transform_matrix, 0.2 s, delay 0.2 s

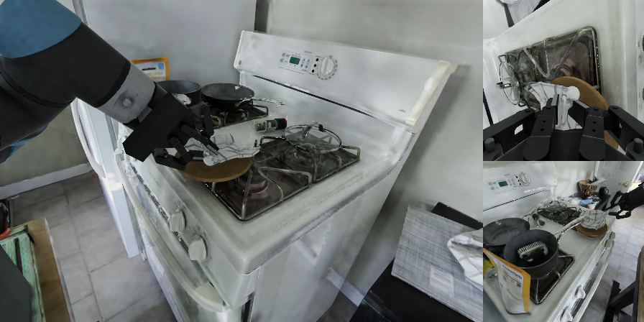R 412 -27 116, 70 -3 -71, -71 14 -69, 12. Camera 218 -366 341, 54 65 -53, 79 -61 6
matrix: -0.119 -0.705 0.699 0.412 -0.990 0.141 -0.027 -0.027 -0.079 -0.695 -0.715 0.116; gripper: 0.012

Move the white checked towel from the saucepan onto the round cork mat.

matrix: -0.101 -0.784 0.613 0.402 -0.994 0.111 -0.022 -0.027 -0.050 -0.611 -0.790 0.082; gripper: 0.000
